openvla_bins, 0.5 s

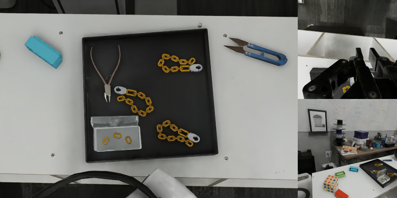R -19 194 686, 2 21 98, -100 8 0, 19. Camera 858, -2 -22 -98

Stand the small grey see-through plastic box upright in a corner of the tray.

done
